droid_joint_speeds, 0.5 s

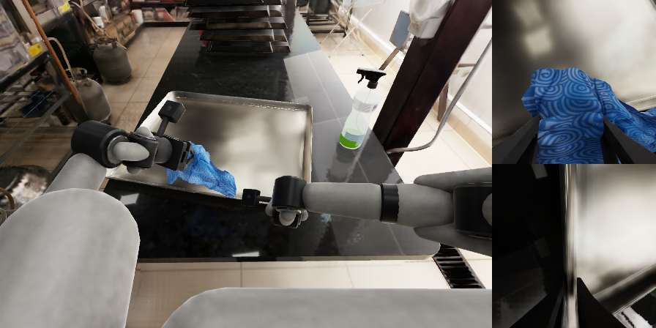R joints -39 23 -77 -100 11 74 5, 469 -44 34, 51 -9 -86, 84 -15 51, 11. L joints 6 47 12 -139 47 67 -6, 519 219 191, 65 -32 -69, -43 -90 1, 50. Torso joints 670. Base. Camera 65 60 609, 70 0 -71, 1 -100 0

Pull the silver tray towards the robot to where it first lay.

[0.12, 0.13, 0.00, -0.23, -0.08, 0.09, 0.04, 1.00, -0.01, 0.04, -0.01, 0.01, 0.04, -0.02, 0.03, 0.89, 0.000, 0.000, 0.000, 0.000]
